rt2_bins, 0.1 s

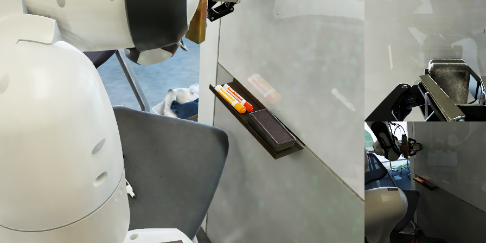R 668 -3 440, 72 -70 0, 2 2 -100, 51. Camera -151 -167 765, 70 27 -66, 36 -93 0

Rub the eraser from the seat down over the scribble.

0 128 128 128 128 128 128 223
